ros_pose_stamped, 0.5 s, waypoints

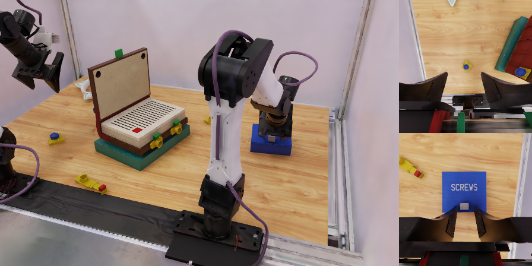R 381 -377 63, 76 9 -65, 13 -99 2, 43. L 257 327 186, 58 -1 -82, -1 -100 0, 89. Camera -556 -440 623, 81 26 -52, 30 -95 0
right_pose: {position: {x: 0.3811, y: -0.3773, z: 0.0635}, orientation: {x: -0.906, y: -0.062, z: -0.418, w: 0.020}}
right_gripper: {position: 0.0435}
left_pose: {position: {x: 0.2574, y: 0.3268, z: 0.1857}, orientation: {x: 0.953, y: -0.003, z: 0.303, w: 0.004}}
left_gripper: {position: 0.0891}

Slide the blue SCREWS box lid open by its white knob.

right_pose: {position: {x: 0.3850, y: -0.3750, z: 0.0627}, orientation: {x: -0.903, y: -0.059, z: -0.424, w: 0.022}}
right_gripper: {position: 0.0444}
left_pose: {position: {x: 0.2576, y: 0.3267, z: 0.1858}, orientation: {x: 0.953, y: -0.004, z: 0.303, w: 0.004}}
left_gripper: {position: 0.0897}
